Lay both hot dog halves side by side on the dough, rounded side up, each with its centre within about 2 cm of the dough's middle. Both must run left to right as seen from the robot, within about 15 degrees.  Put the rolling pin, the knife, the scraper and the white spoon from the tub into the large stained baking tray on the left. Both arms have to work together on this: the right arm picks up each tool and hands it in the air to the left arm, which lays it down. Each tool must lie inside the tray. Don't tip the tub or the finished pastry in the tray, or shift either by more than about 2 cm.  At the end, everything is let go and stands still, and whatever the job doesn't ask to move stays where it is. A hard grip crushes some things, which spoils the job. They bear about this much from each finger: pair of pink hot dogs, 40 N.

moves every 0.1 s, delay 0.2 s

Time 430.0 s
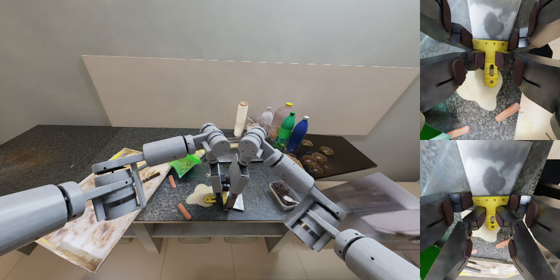C537 R527692360482598499495498400079e597618307 L519690360517599500500500400025e432588317 E500537

R500502500500500500505
R500501500500500500505
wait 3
R500500500500500500505
L500498500500500500526
L500495500500500500526
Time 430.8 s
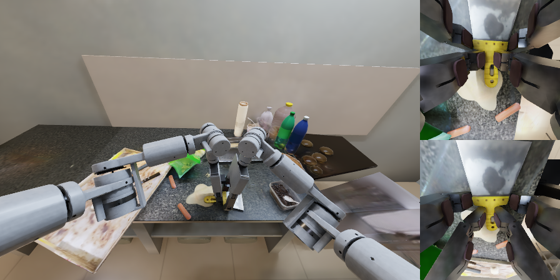C537 R527692360482598499495498400079e597619307 L519690361517599500500500400025e431588317 E500537

L500495500501500498511
L499497499501500496500
R500497500 L498498498500500495500
R500495500 L496499498500500495500e483531496
R500493501 L497499499500500496500e490531493
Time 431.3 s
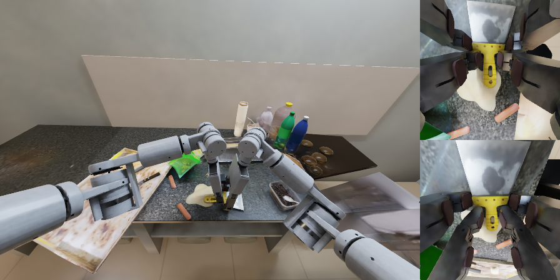C537 R527692361482598499495498400079e596618307 L520687359522598501499501400050e427591317 E500537

R500491501 L501500496499500496500
R499492500 L501499498
R499494500
R499497500
Le502505497
